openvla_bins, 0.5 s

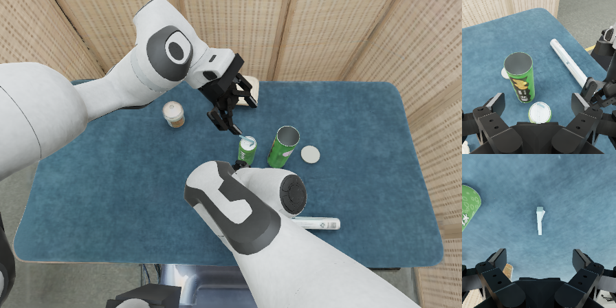R -34 82 726, -44 4 90, -56 77 -31, 85. L 40 -93 656, 62 57 55, -46 82 -33, 85. Camera 854, 0 -37 -93

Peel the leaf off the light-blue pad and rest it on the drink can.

128 128 128 128 128 128 255 128 128 128 128 128 128 255
